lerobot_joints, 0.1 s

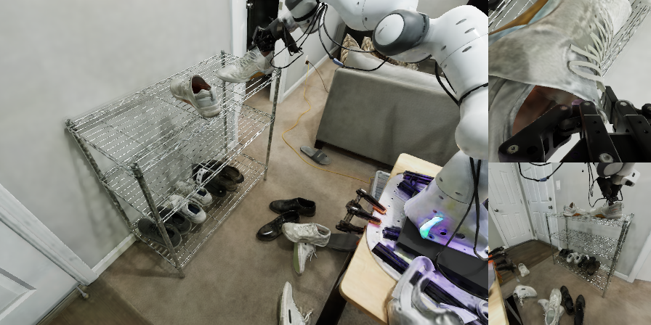R joints -35 62 22 -46 33 130 -7, 870 -264 270, 65 41 -64, 32 62 72, 16. Camera 204 665 650, 43 -57 -69, -79 -61 1
{"j1.pos": -35.0, "j2.pos": 62.3, "j3.pos": 21.8, "j4.pos": -46.0, "j5.pos": 32.7, "j6.pos": 129.7, "j7.pos": -6.7, "grip.pos": 18}

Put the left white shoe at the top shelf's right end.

{"j1.pos": -33.8, "j2.pos": 64.6, "j3.pos": 21.7, "j4.pos": -42.9, "j5.pos": 32.2, "j6.pos": 128.1, "j7.pos": -5.9, "grip.pos": 0}
